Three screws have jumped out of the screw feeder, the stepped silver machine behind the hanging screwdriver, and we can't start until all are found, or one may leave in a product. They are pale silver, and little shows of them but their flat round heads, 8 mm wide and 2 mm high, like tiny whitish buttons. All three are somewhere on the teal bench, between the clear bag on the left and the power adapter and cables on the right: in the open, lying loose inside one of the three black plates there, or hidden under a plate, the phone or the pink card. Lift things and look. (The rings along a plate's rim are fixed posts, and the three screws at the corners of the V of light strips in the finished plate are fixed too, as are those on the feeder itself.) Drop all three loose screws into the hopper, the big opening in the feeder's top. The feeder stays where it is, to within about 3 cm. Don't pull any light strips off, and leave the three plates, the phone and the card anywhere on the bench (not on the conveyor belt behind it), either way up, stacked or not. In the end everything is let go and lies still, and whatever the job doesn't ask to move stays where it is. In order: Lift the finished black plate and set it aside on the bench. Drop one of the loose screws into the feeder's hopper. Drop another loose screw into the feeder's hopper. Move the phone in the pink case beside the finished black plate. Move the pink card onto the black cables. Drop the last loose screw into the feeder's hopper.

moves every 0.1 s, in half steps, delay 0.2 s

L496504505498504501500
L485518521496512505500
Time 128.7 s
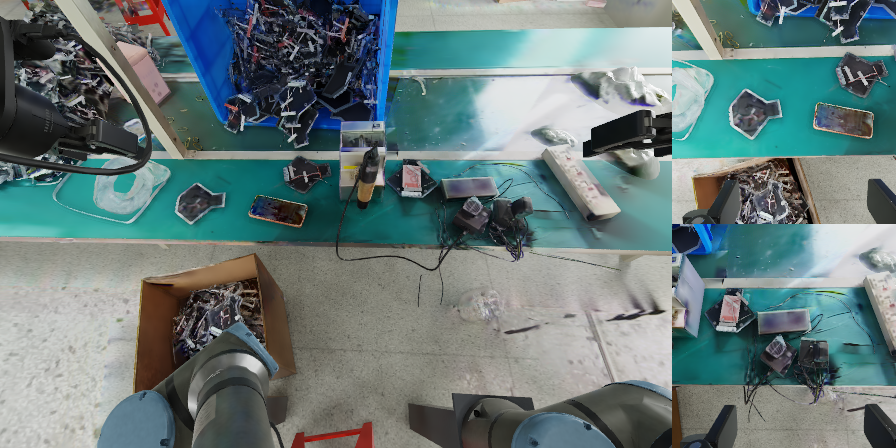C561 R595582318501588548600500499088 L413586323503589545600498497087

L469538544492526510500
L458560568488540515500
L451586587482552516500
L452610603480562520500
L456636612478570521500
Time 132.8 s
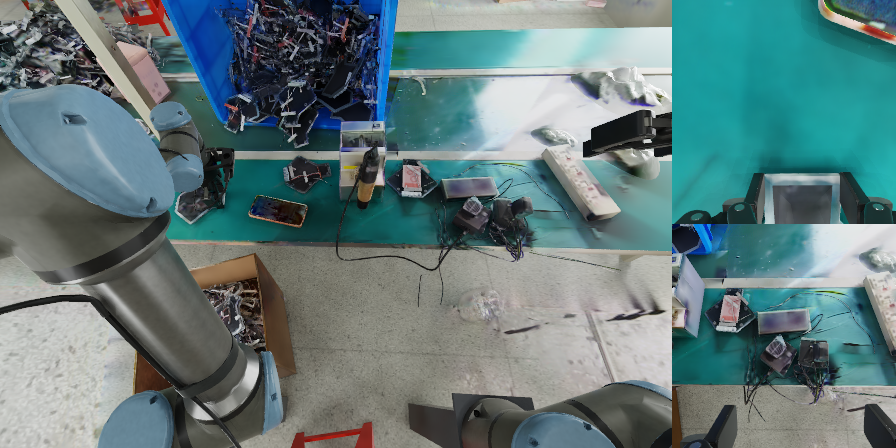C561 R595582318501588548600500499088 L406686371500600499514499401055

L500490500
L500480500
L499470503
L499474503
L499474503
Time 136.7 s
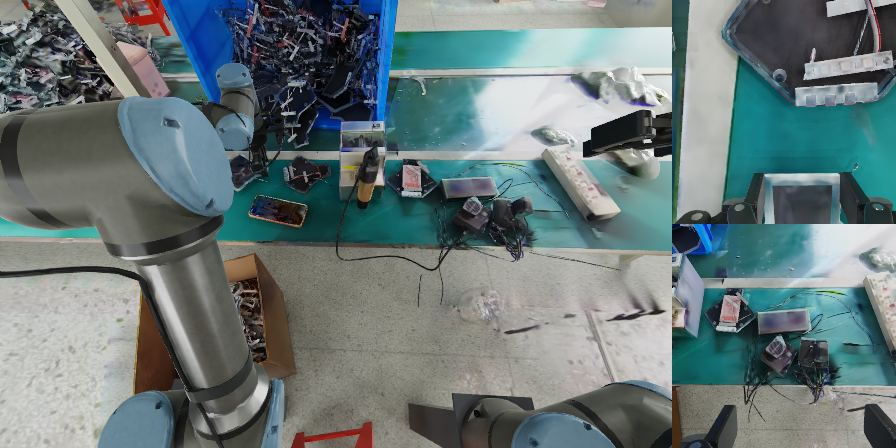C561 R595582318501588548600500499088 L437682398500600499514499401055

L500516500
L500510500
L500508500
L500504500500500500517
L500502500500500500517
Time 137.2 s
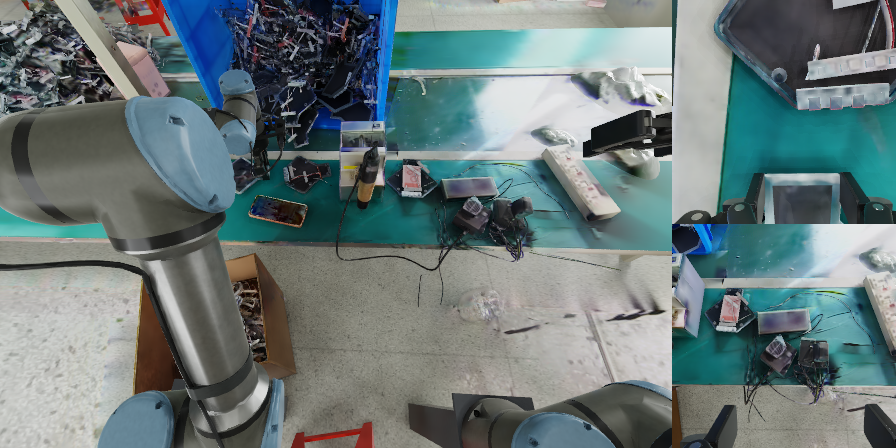C561 R595582318501588548600500499088 L437685398500600499514499401055

L500500500500500500517
L500498500500500500510
L500488500
L500476500
L500464500
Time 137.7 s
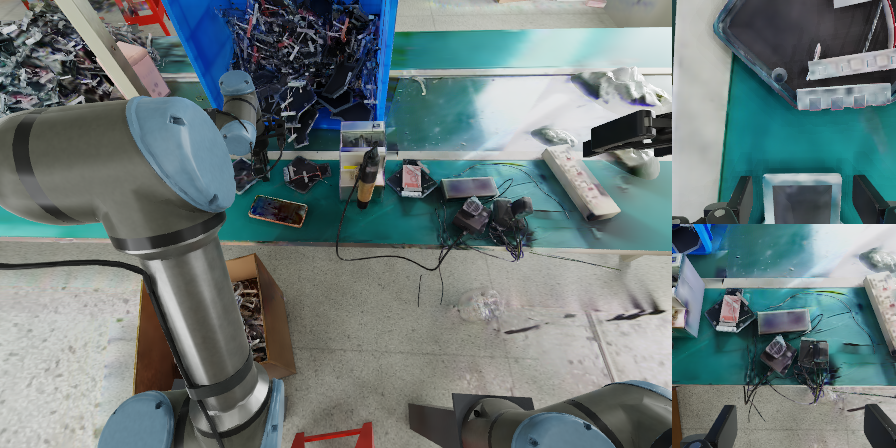C561 R595582318501588548600500499088 L437686398500600499514499401071

L499460503
L499462503500500500460
L499462503500500500460
L500474500502500499460
L501484502503500501462
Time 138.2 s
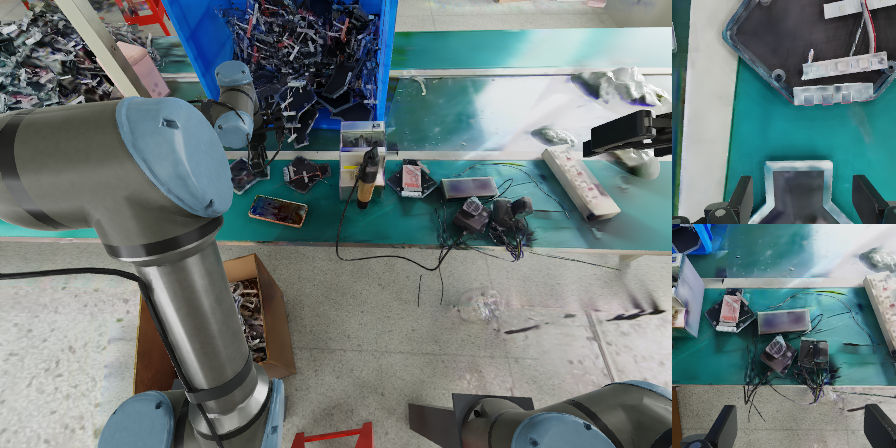C561 R595582318501588548600500499088 L437680397500600498514498401063

L501494502503500501477
L501496502501500502487
L501496502
L501496502
L501496502
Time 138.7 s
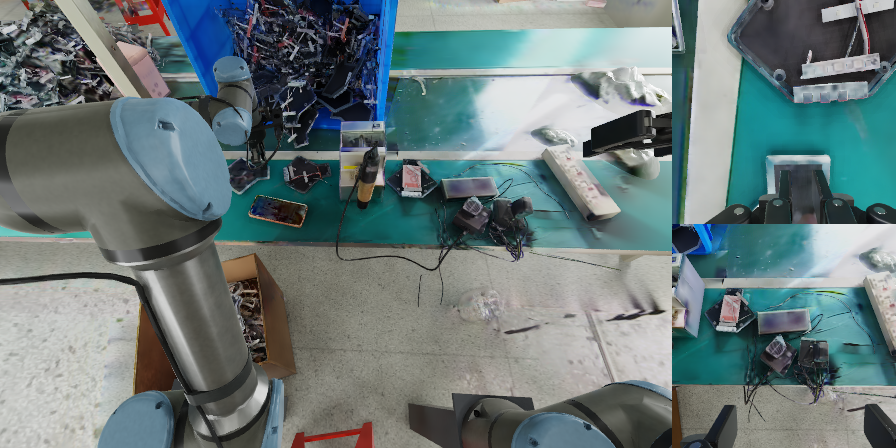C561 R595582318501588548600500499088 L437677397499600499515499401017

hold
hold
hold
L468496492500494500500
L392486463500476500500
L300476420500454500500
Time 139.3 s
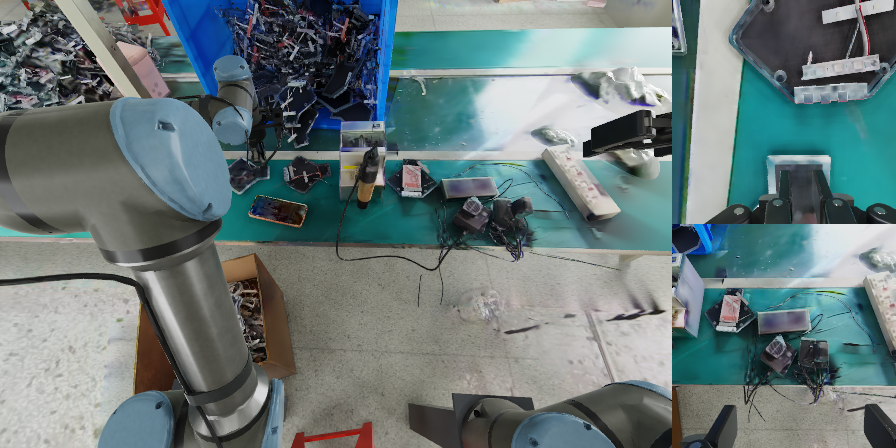C561 R595582318501588548600500499088 L437677398499600499515499401017

L245470375500438500500
L246472348500434500500
L292478349500440500500
L369488390500458500500
L442496447500482500500
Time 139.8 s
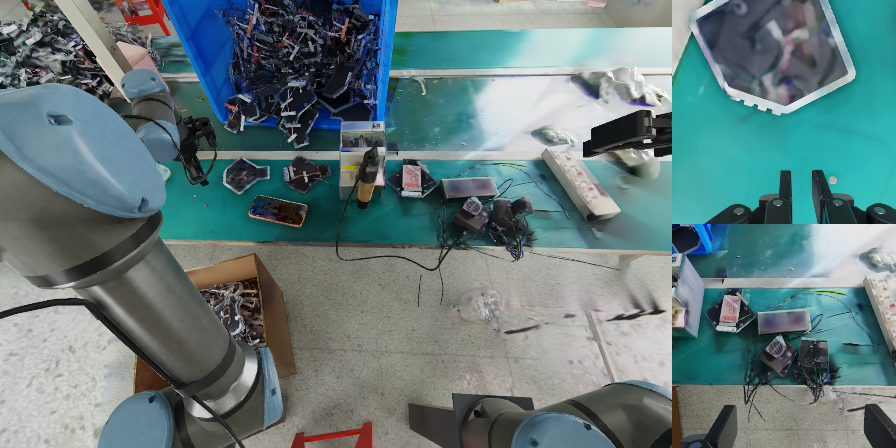C561 R595582318501588548600500499088 L392671375500600499551499414017

L486502485
hold
hold
hold
L505514523
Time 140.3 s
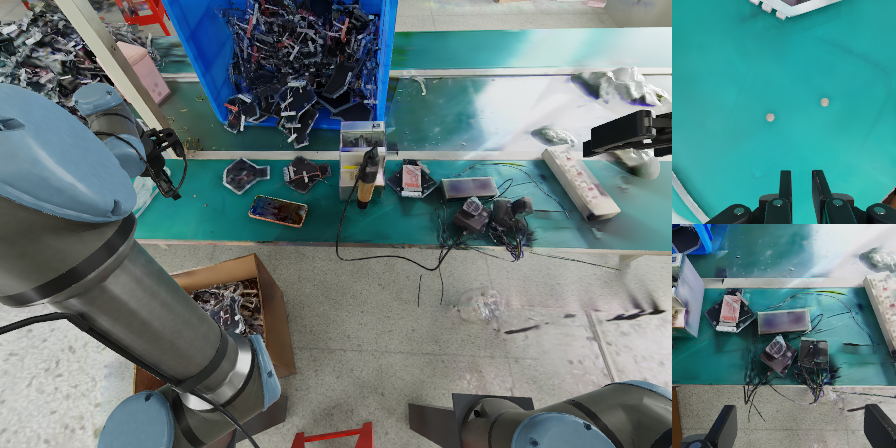C561 R595582318501588548600500499088 L380670365500600499562499421017

L519538566
L525548586
L518534557
L506512517
hold
hold
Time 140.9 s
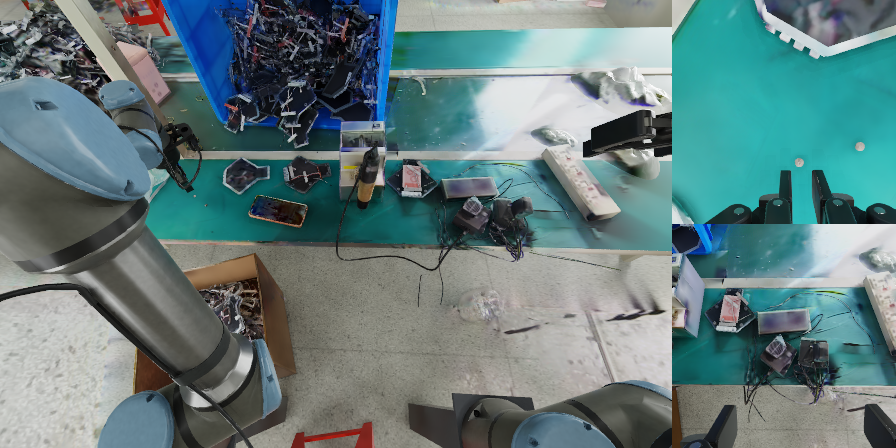C561 R595582318501588548600500499088 L383676376500600499561499421017

hold
L500510500
L500516500
L500520500
L500516500
L502514499
L502514499
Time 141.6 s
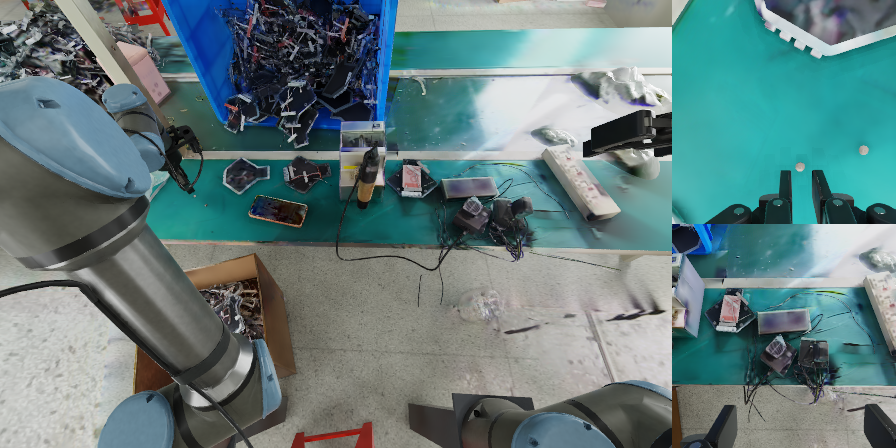C561 R595582318501588548600500499088 L383679376500600499562499421017

L502514499
L500514500
L500508500
L500508500
L499508498
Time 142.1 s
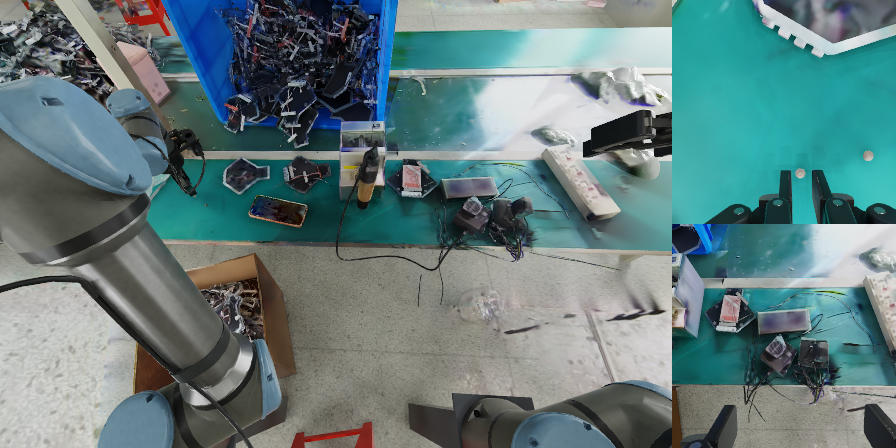C561 R595582318501588548600500499088 L383681376500600499562499421017

L499510498
L500508500
L500508500
L500508500
L500506500
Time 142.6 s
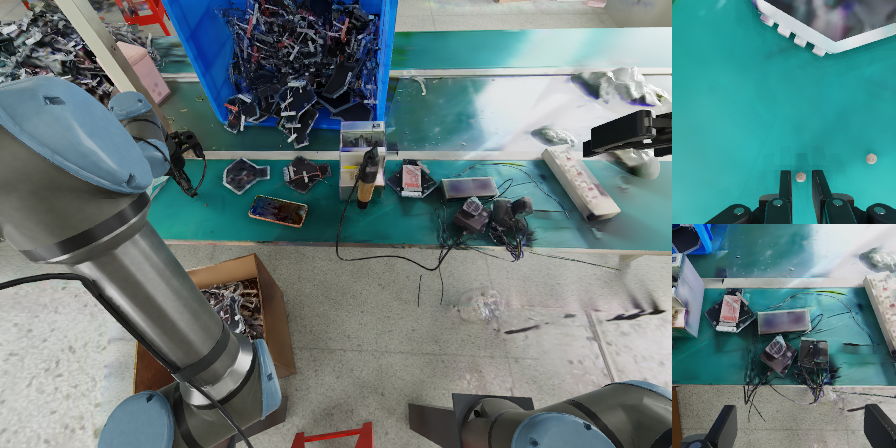C561 R595582318501588548600500499088 L383683376500600499562499421017

L500504500
L500504500
L500506500
L500508500
L499506498
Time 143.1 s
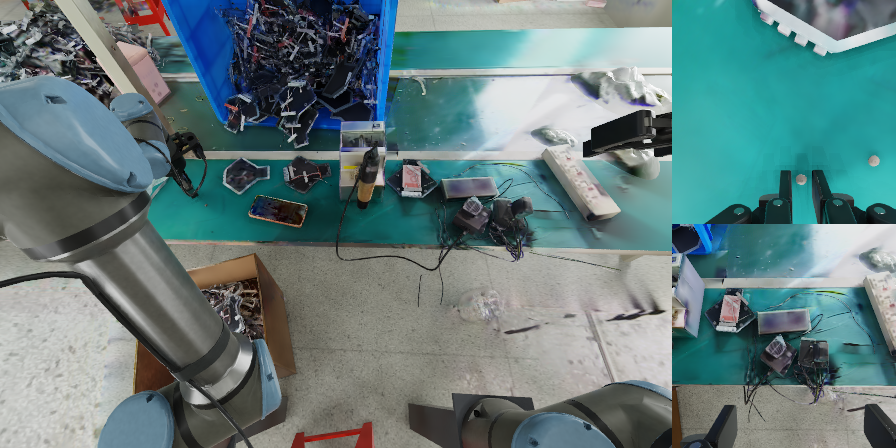C561 R595582318501588548600500499088 L383684376500600499562499421017

L499506498
L500506500
L500506500
L500506500
hold
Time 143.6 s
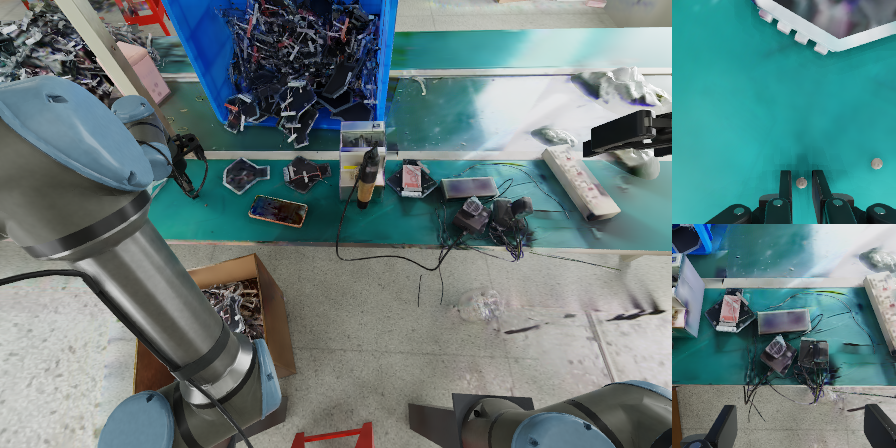C561 R595582318501588548600500499088 L383685376500600499562499421017

hold
hold
hold
hold
hold
hold
L500502500
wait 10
L500502500
hold
hold
hold
hold
hold
L500500500
L500498500
hold
hold
L500500500500500500482
L500498500500500500482
L500498500500500500482
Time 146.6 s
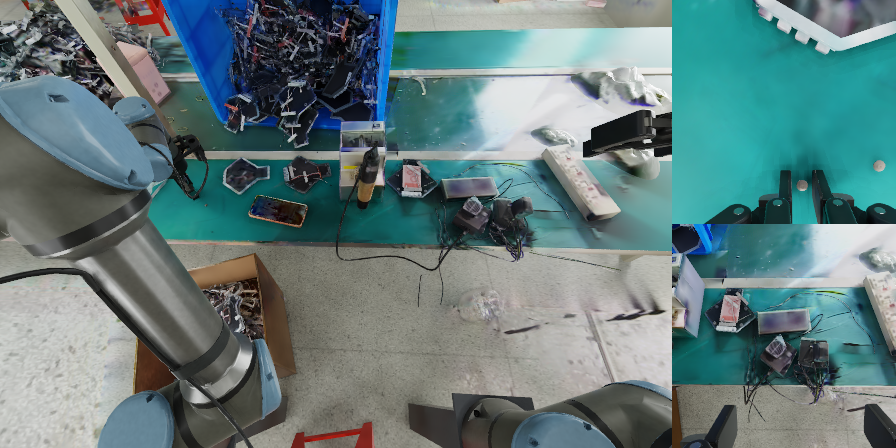C561 R595582318501588548600500499088 L383686376500600499562499421018

L500500500500500500493
L500500500500500500493
L502498499500500500493
hold
hold
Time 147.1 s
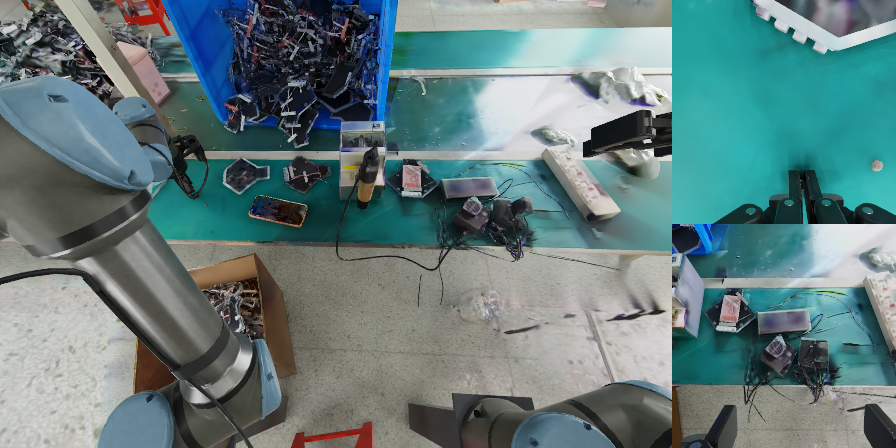C561 R595582318501588548600500499088 L383686376500600498562499421006

hold
L500494500
L500490500
L500478500
L499468503
L499472503
L499472503
L499470503
L499472503
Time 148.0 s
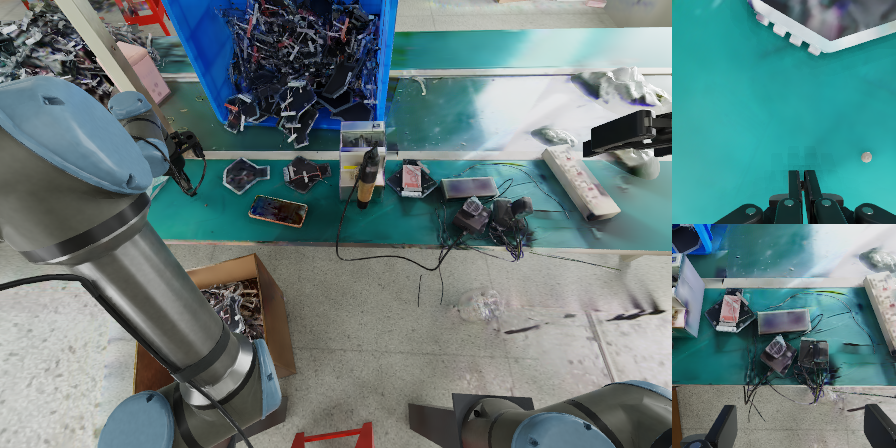C561 R595582318501588548600500499088 L383682375500600498562498421006

L499472503
L498470501
L499472503
L499486503
L499494503
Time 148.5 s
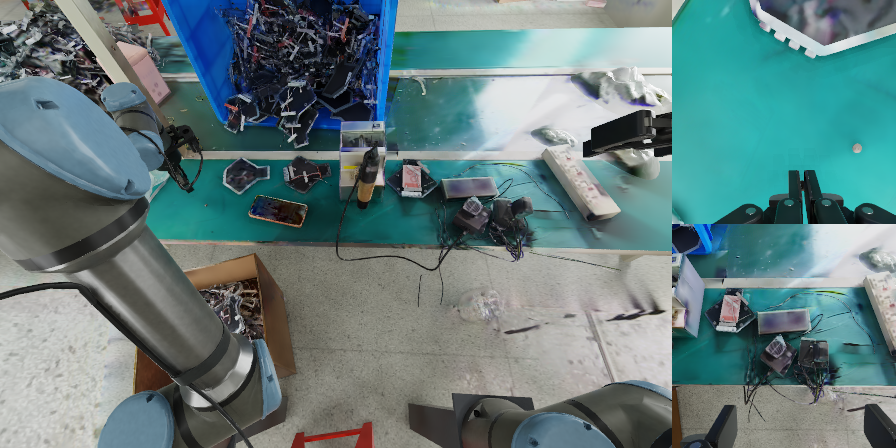C561 R595582318501588548600500499088 L384677375500600498562498421006

L499496503
L499496503
L499496503
L498496501
L498496501
hold
L520492516502500499493
L581476555504500495493
L675454603505500490493
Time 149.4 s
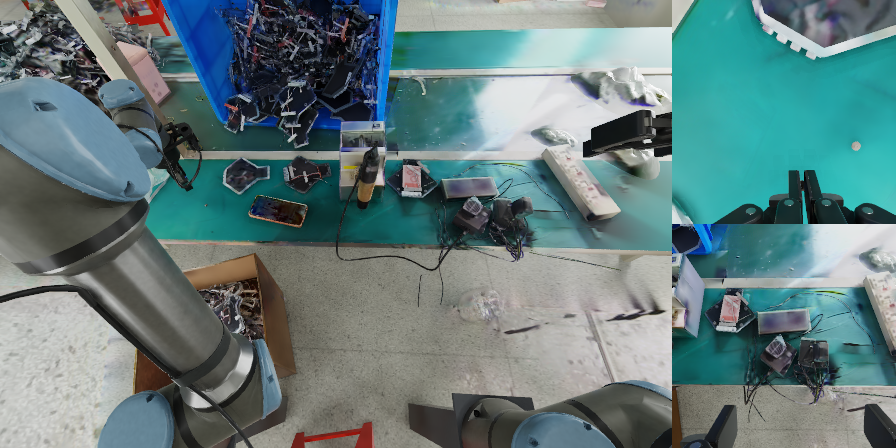C561 R595582318501588548600500499088 L384676376500600498562499421006

L770432632505500485493
L700454587502500489493
L739442571501500487493
L797432550497500485493
L768436545498500487493
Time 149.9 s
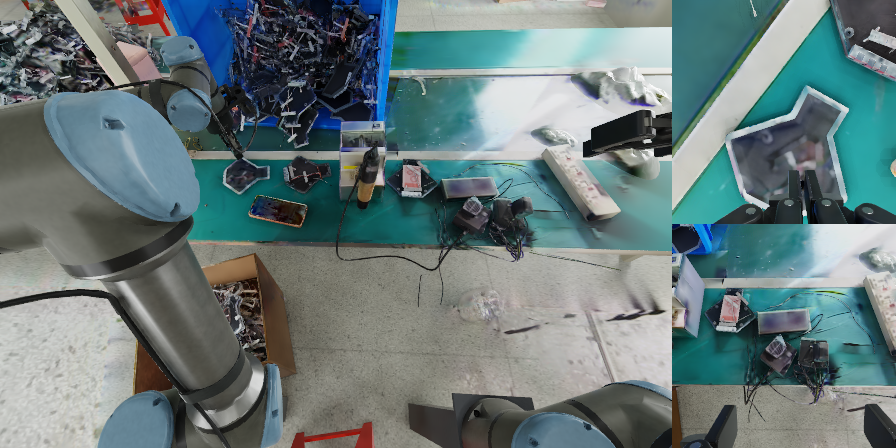C561 R595582318501588548600500499088 L423664396508600502562497421006

L760442510497500488493
L761440483494500487493
L732446483495500489493
L668462469493500493493
L608476472495500496493
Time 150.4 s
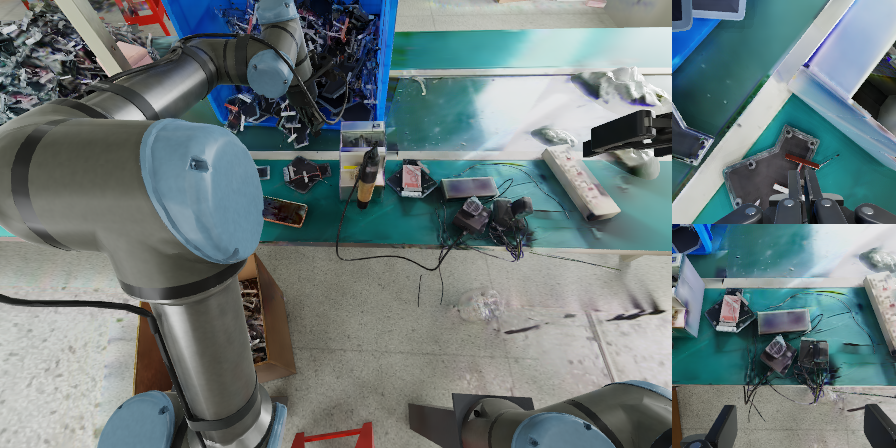C561 R595582318501588548600500499088 L486648401518598501561489421006

L593478478
L522500493
L500506500
L500506500
L500506500
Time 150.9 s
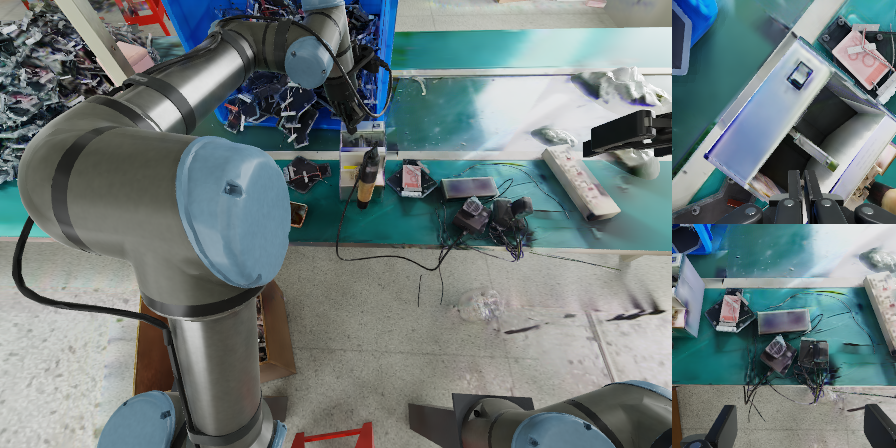C561 R595582318501588548600500499088 L506643397521598498560486421006

L500506500
hold
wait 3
L500500500500500500515
L500498500500500500515
L500498500500500500515
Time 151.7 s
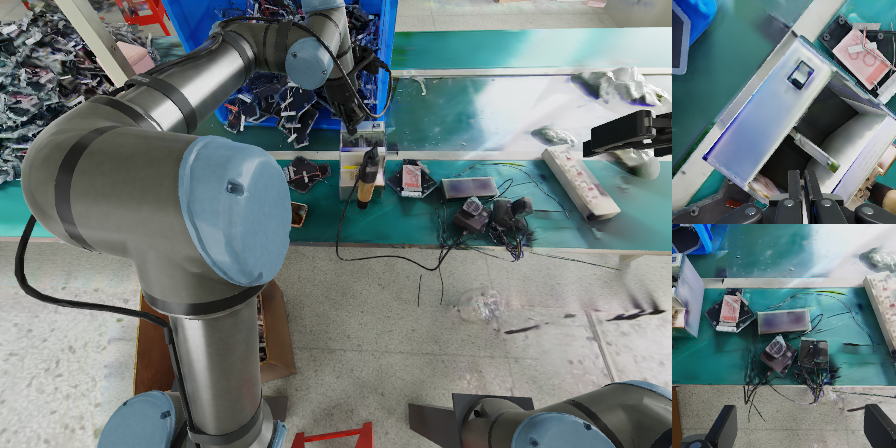C561 R595582318501588548600500499088 L506644397521598498560485422006

L500498500500500500507
L493494500
L488488500
L488488500
L496490501
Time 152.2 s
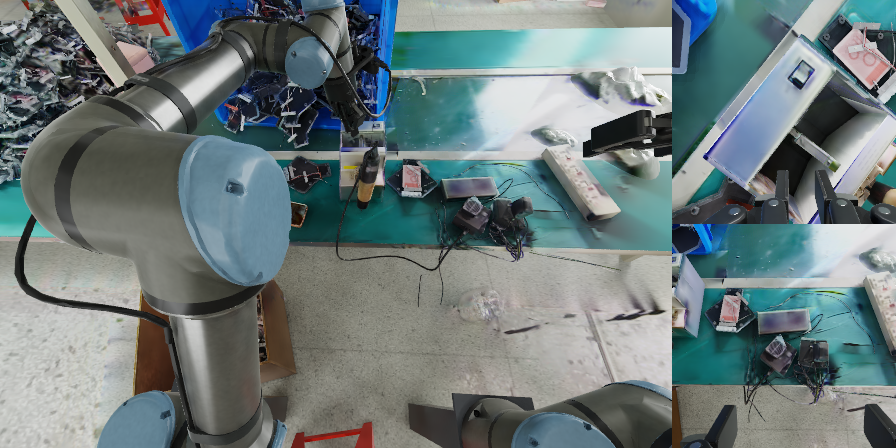C561 R595582318501588548600500499088 L505644397521598498560485422022

L500494500
L500494500
L500496500
hold
hold
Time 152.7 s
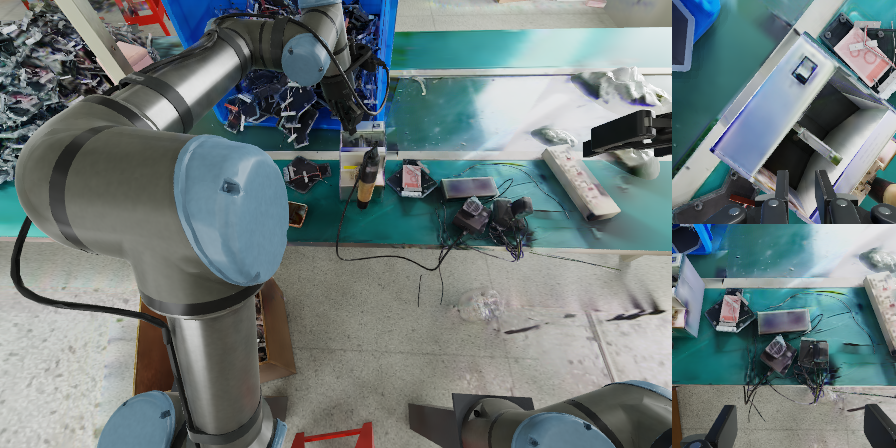C561 R595582318501588548600500499088 L504642397521598498560485422022

hold
L472508504500494500500
L396530513499478506500
L288562516497456509500
L197590500495436515500
L282564492497454509500
L264570460496448512500
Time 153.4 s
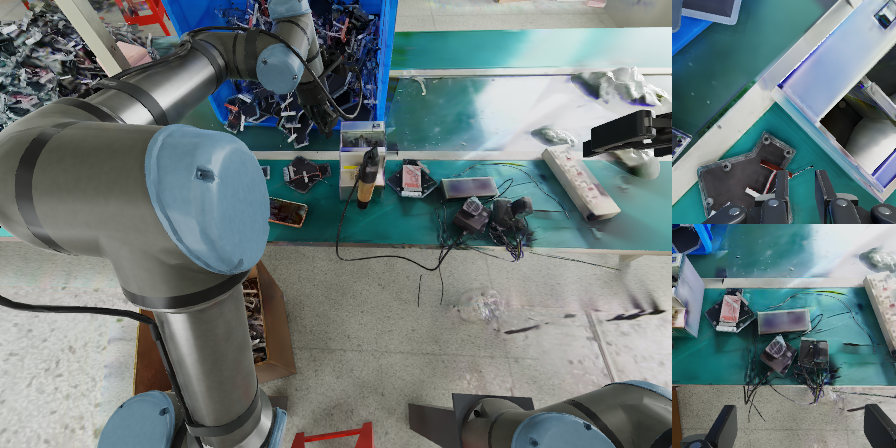C561 R595582318501588548600500499088 L480649399517599500573487433022

L232580426494440513500
L262574428493446512500
L297564408495450510500
L312562386495448510500
L335556397494454509500
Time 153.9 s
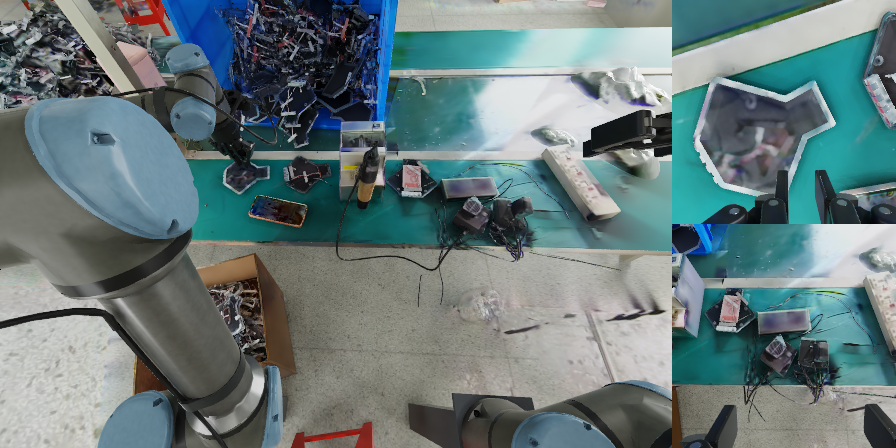C561 R595582318501588548600500499088 L425665388508600502595493470022

L389538417495466508500
L432526444496480505500
L443524449498482504500
L488506489
hold
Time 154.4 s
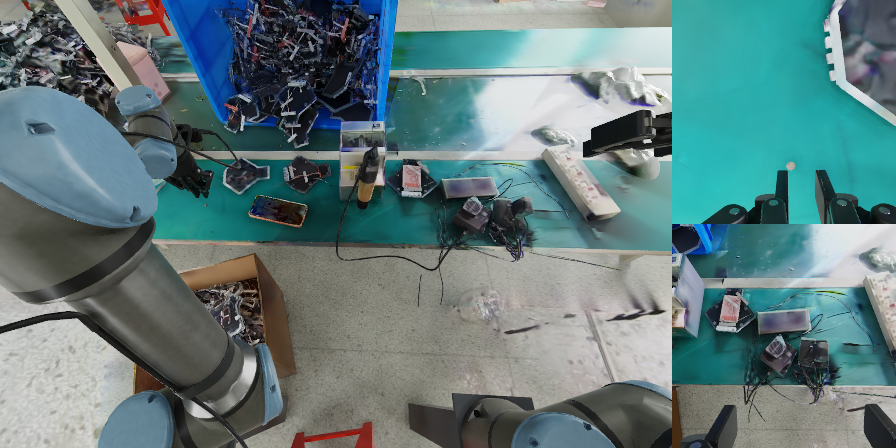C561 R595582318501588548600500499088 L395676368501600499600499499022

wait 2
L500508500
L500516500
L500514500
L500516500
L498516501
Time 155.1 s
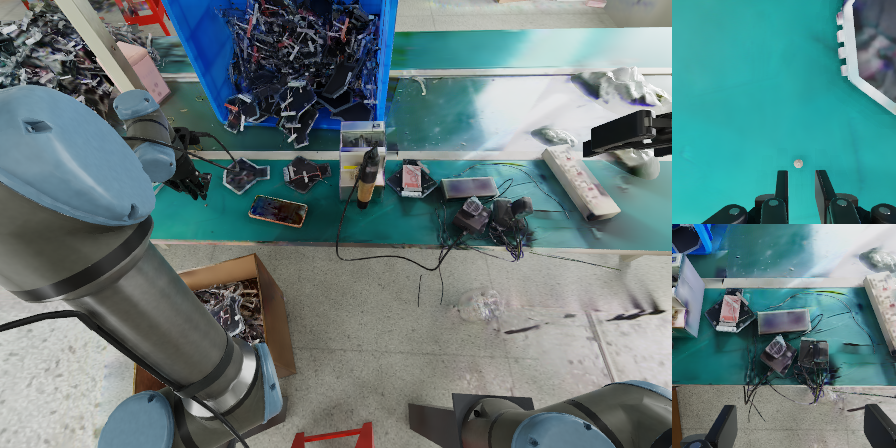C561 R595582318501588548600500499088 L394677368501600500600499501022

L498516501
L500516500
L500514500
L500518500
L499514498
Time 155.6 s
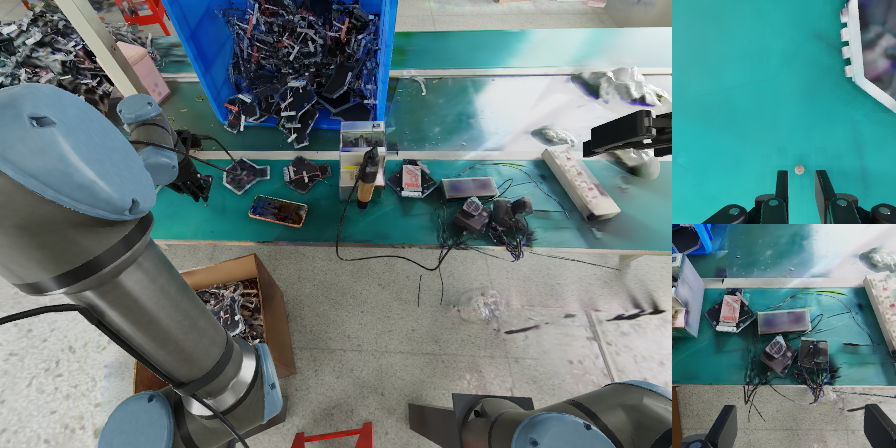C561 R595582318501588548600500499088 L394680368501600500600499501022

L501512497
L501510497
L500510500
L500512500
L500510500
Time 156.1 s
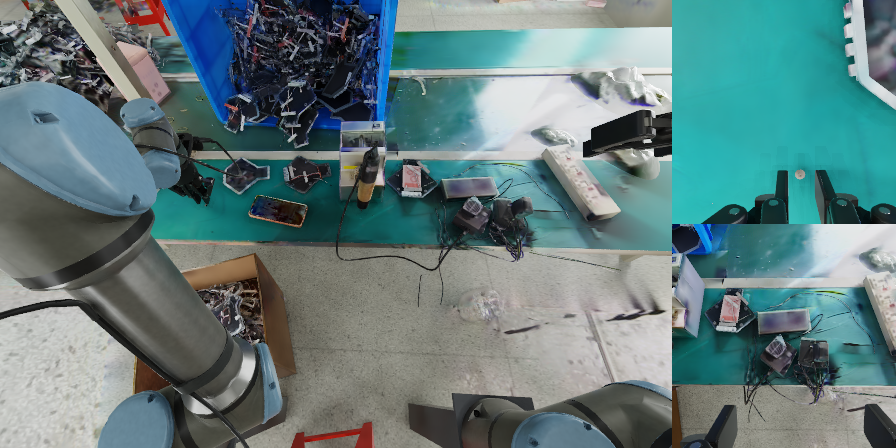C561 R595582318501588548600500499088 L394682368501600500600499501022

L500510500
L500510500
L499510498
L499506498
L501506497
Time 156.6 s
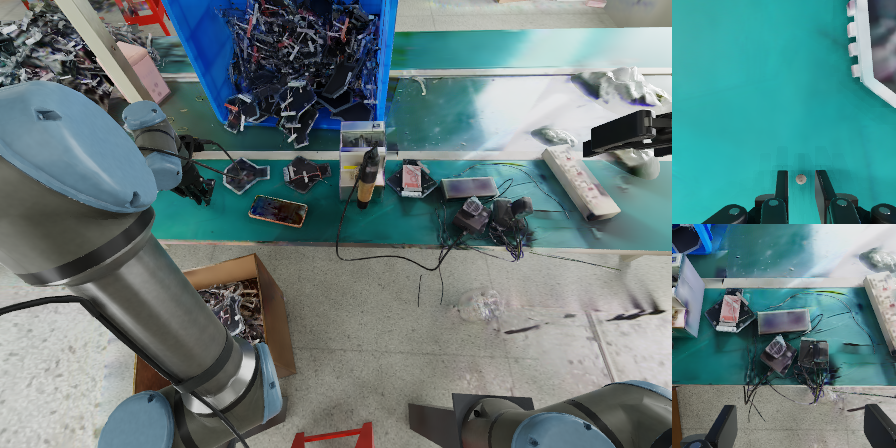C561 R595582318501588548600500499088 L394683368501600500600499501022

L500508500
L500510500
L500508500
L500508500
L502508499
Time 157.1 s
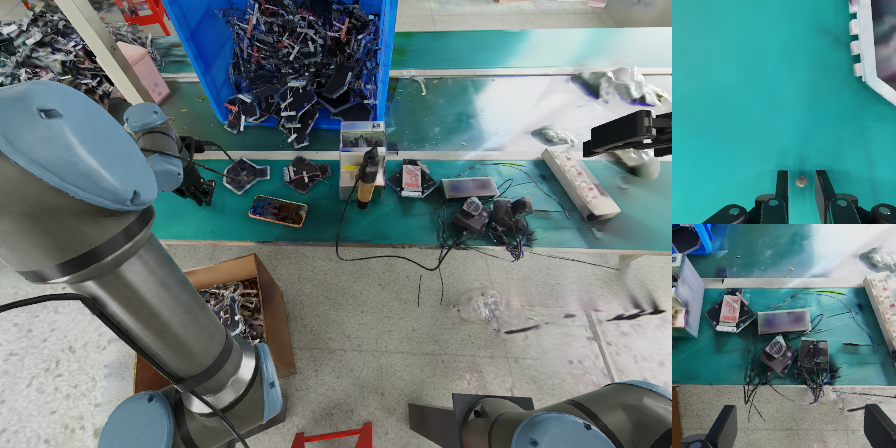C561 R595582318501588548600500499088 L394685368501600500600499501022

L501510497
L501506497
L500506500
L500506500
L500506500
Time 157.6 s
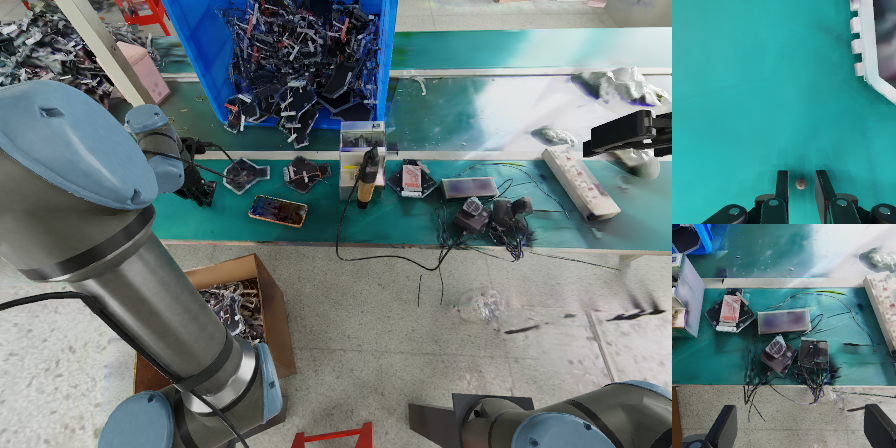C561 R595582318501588548600500499088 L394685368501600500600499501022

hold
hold
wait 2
L500500500500500500478
L500500500500500500478
L500498500500500500478
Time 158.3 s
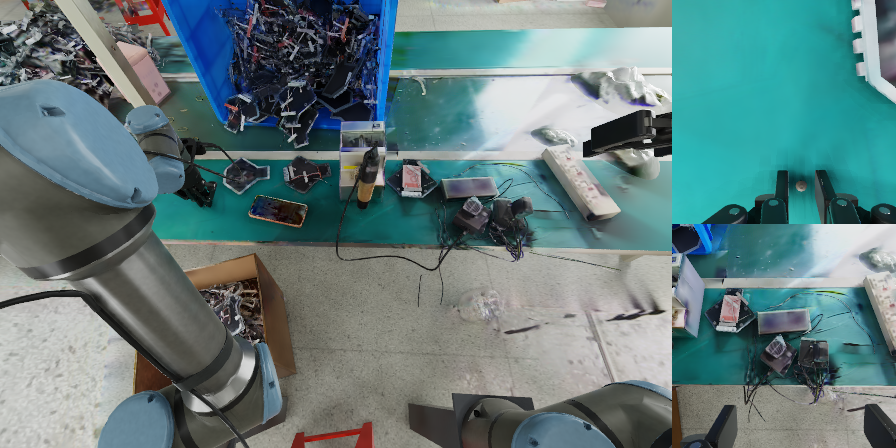C561 R595582318501588548600500499088 L394686368501600500600499501022

L501494497500500500493
L500496500500500500493
L500494500500500500493
L498492501
L498488501
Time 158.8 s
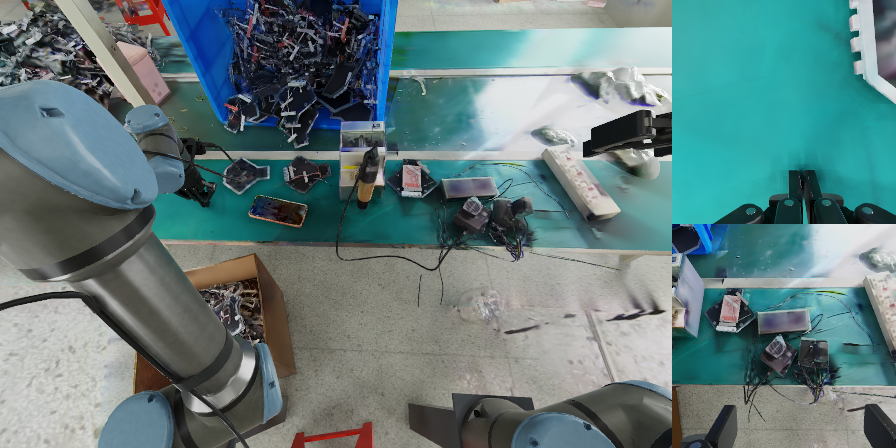C561 R595582318501588548600500499088 L394686368501600499600499501006

L498476501
L498468501
L499462503
L499462503
L499462503
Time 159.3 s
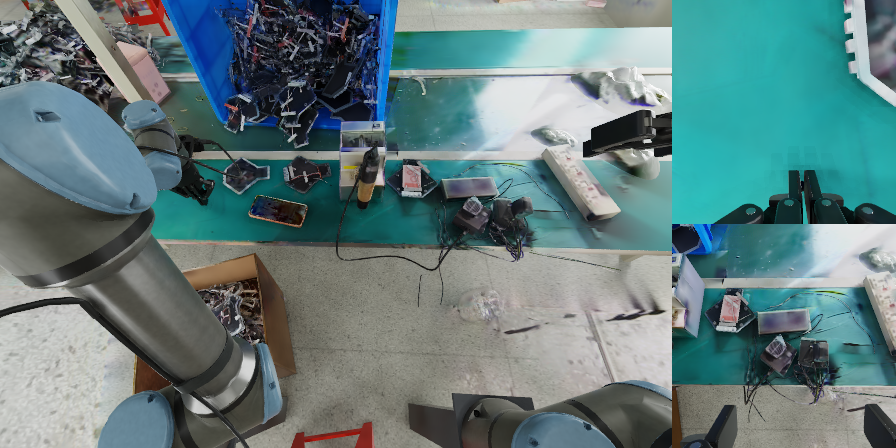C561 R595582318501588548600500499088 L394682367501600499600499501006

L498464501
L498476501
L498486501
L498494501
L498494501
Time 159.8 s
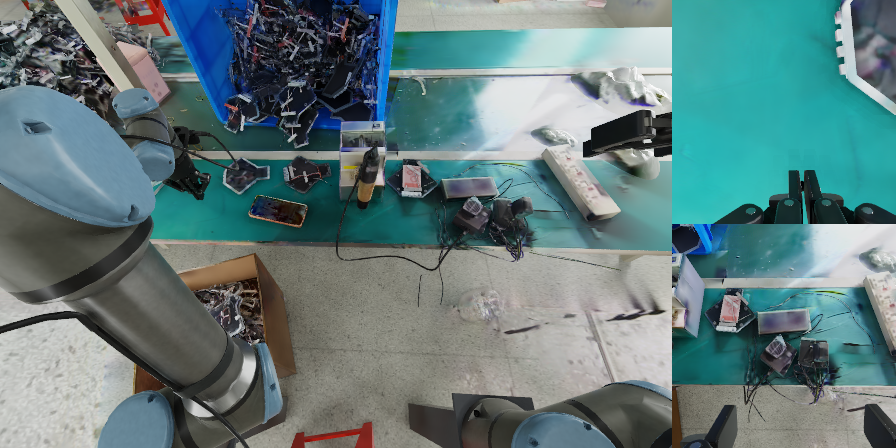C561 R595582318501588548600500499088 L394676368501600499600499501006

L499496503
L499496503
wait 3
L518492517
L570476557502502496493
L650454610503502491493
L734434643505502485493
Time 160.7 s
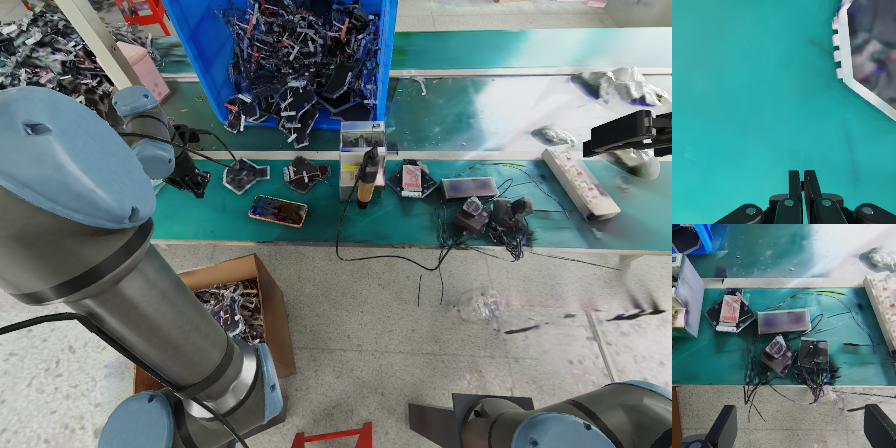C561 R595582318501588548600500499088 L396674370501600500600499501006

L674452599502502489493
L716444586501502487493
L771430572499502484493
L744438563498502487493
L738442529497502488493
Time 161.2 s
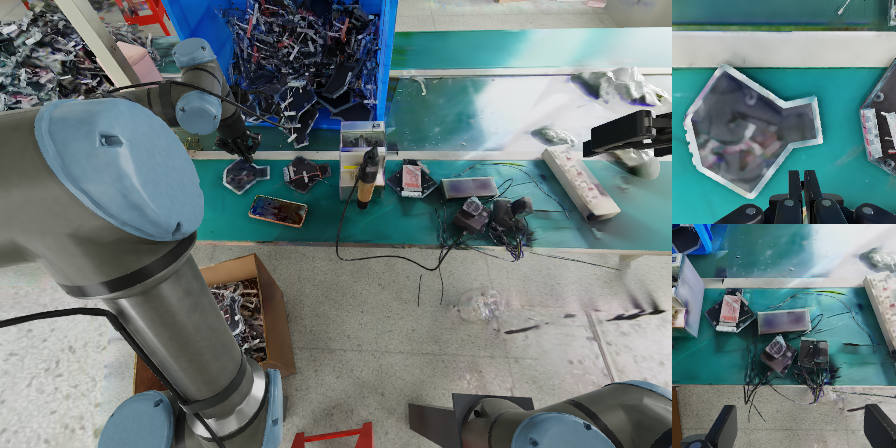C561 R595582318501588548600500499088 L440661393510599502599490499006

L745442503495502489493
L718446501498502489493
L662462485495502492493
L604478484496502493493
L589480487
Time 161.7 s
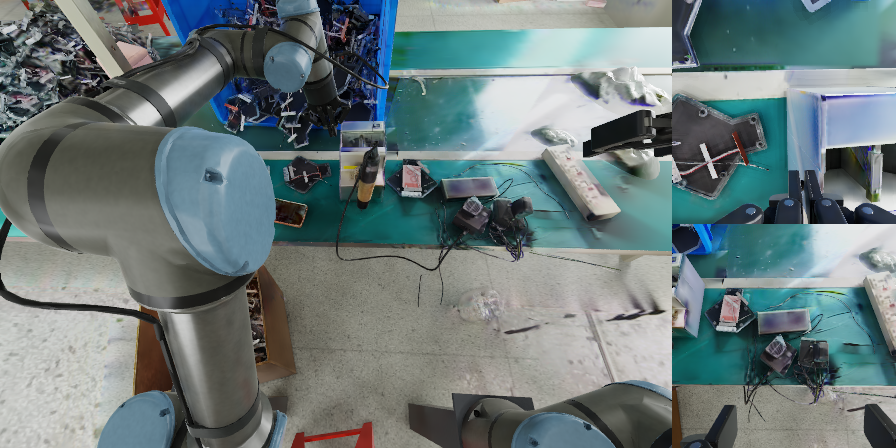C561 R595582318501588548600500499088 L494646399520598500598480497006

L520502494
L500506500
L500506500
L500506500
hold
hold
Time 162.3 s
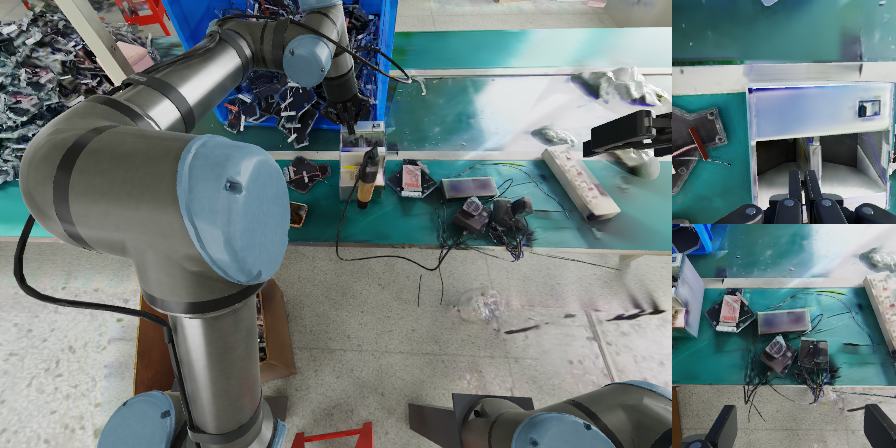C561 R595582318501588548600500499088 L506643397522597499597478497006

hold
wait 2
L500500500498500501515
L500498500498500501515
L500498500501500502515
L500496500503500501507
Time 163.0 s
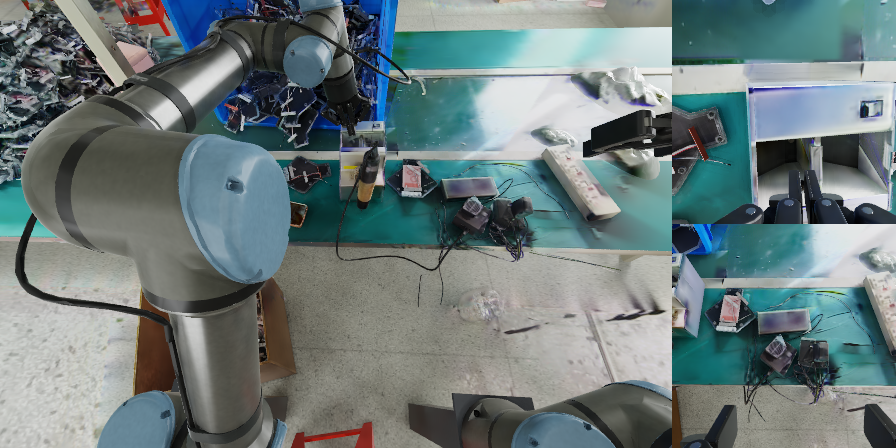C561 R595582318501588548600500499088 L506644397522598498597478497010

L491488501500500500540
L482478502500500500540
L475476502500500500540
L474476500500500500540
L474476500500500500540
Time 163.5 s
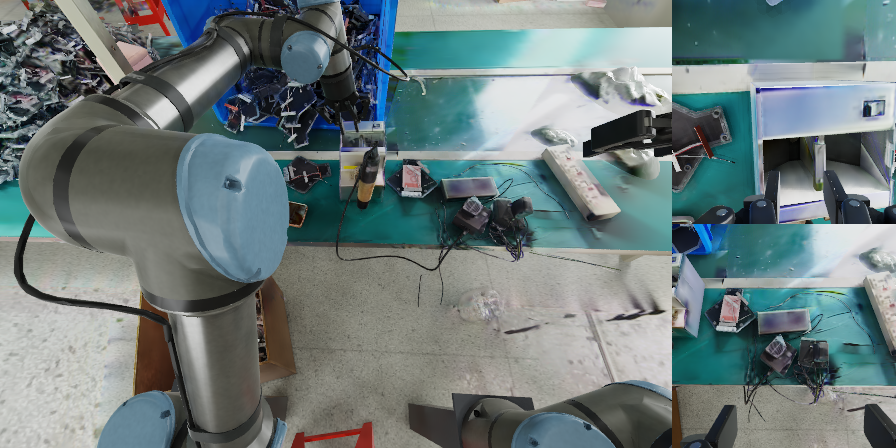C561 R595582318501588548600500499088 L504642398522598498598478497040

L475474502500500500529
L484482501503500501517
L493492500
hold
hold
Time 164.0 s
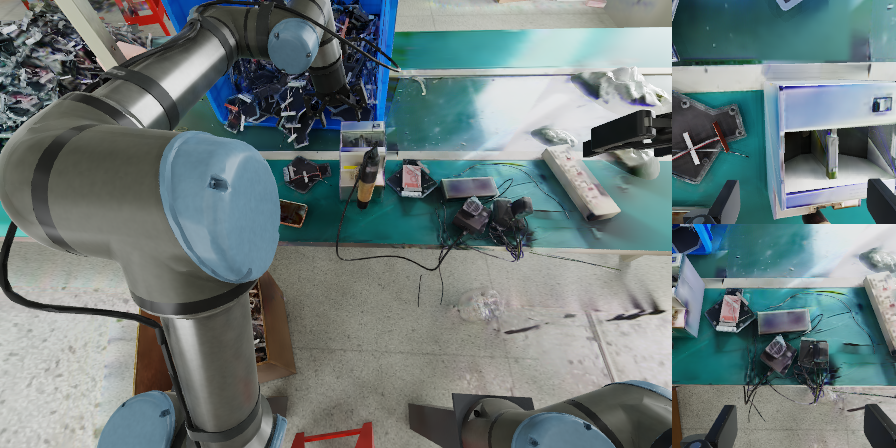C561 R595582318501588548600500499088 L499638398522598498598478497087

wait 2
L497502499498496501500
L488510496498490501500
L475520490497480502500
L460534483495470503500
L450542478493458507500
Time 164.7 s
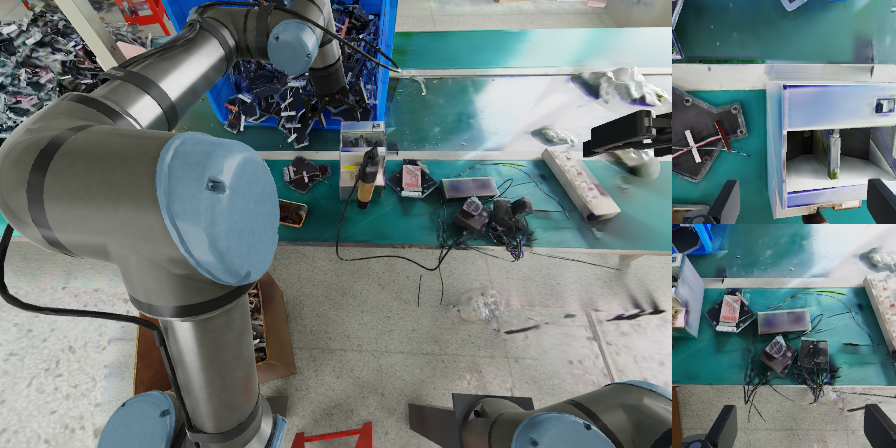C561 R595582318501588548600500499088 L498639397521598499598479501087

L440552470493450507500
L433558463492444510500
L427562454494440509500
L423566448492436510500
L422566439494432509500
